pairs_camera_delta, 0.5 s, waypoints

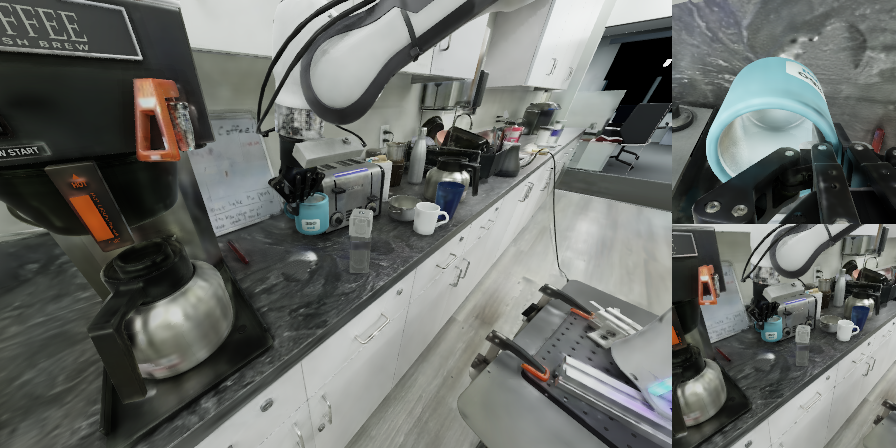R -88 -35 504, -12 80 59, -73 33 -60, 8. Camera 368, -2 -87 -49

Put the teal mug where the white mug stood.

position x=-8 y=+58 z=+20 rotation rx=+1.5 ry=+1.4 rz=+0.5 grip=-8
